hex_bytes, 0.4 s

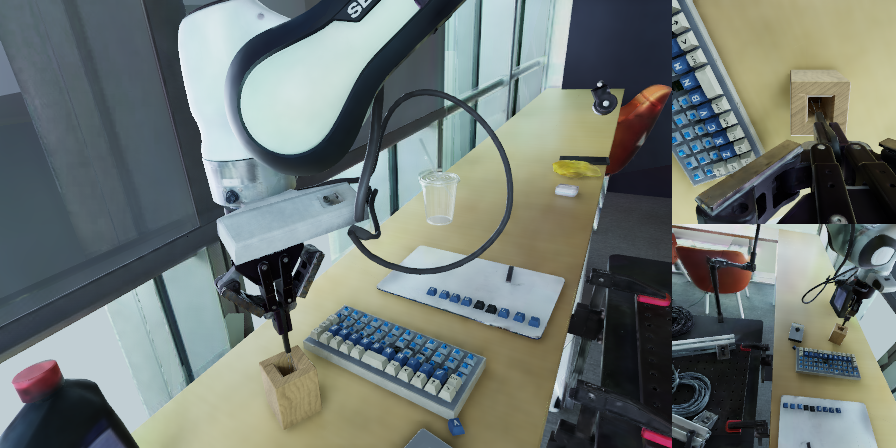R -95 309 409, 2 100 0, -86 2 -52, 8. Camera 450, -4 41 91, 100 9 0

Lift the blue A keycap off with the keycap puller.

80D7F9884800800800FF7
